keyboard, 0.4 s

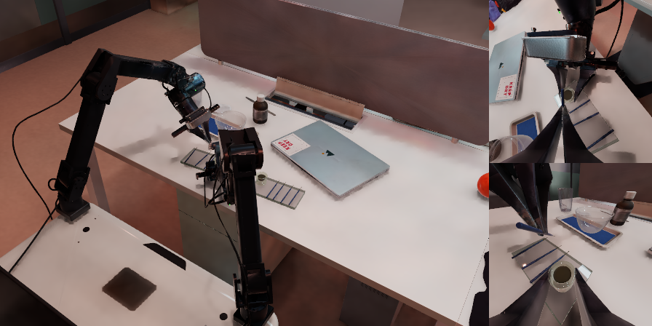R -77 911 1127, -25 28 93, 96 0 26, 35. L -107 847 1149, 55 71 -45, -81 32 -48, 2. Camera 940, 0 63 78, 100 0 0

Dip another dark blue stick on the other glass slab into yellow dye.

R> x8 L> a28 f25 w12 i26 e28 j12 x2
